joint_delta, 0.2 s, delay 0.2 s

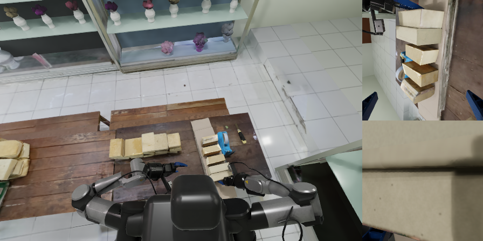R joints -48 -102 99 -124 75 -10 88, 183 -276 86, 14 45 -88, 18 -89 -43, 62. L joints -25 71 -37 -142 -100 -38 17, 244 15 258, 11 -81 -57, -18 55 -81, 101. Camera 74 8 1259, 45 0 -89, -2 -100 -1

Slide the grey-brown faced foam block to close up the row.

R470525487524513474540501 L500500500500500500500501
